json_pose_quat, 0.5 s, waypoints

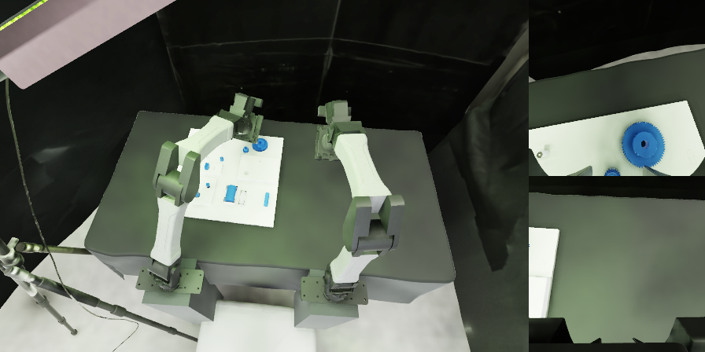R 378 -212 151, 50 0 -86, 0 -100 0, 32. L 508 55 71, 61 -16 -77, -25 -97 0, 53. Camera -170 -43 932, 52 3 -86, 6 -100 1
{"right": {"position": [0.378, -0.212, 0.151], "rotation": [0.001, -0.965, -0.002, -0.260], "gripper": 0.032}, "left": {"position": [0.508, 0.055, 0.071], "rotation": [0.044, 0.935, -0.116, 0.334], "gripper": 0.053}}

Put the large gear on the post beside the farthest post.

{"right": {"rotation": [0.002, -0.966, -0.002, -0.260]}, "left": {"position": [0.520, 0.019, 0.073], "rotation": [0.044, 0.938, -0.124, 0.321]}}
